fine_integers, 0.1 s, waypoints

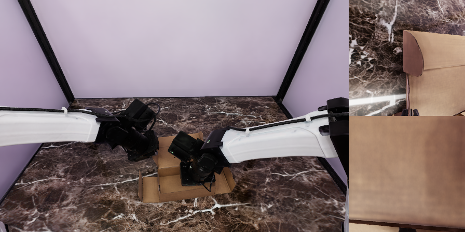R 240 -52 16, 29 13 -95, 11 -99 -10, 0. L 304 75 79, 34 -36 -87, 13 -90 42, 1. Camera -87 1 580, 76 0 -65, 0 -100 -1
24006,-5183,1611,-29845,-1421,-4483,0,30399,7547,7860,26800,2767,4328,120

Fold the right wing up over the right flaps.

23457,-5503,899,-30020,-1486,-3977,0,30177,7568,7677,26869,2788,4139,0
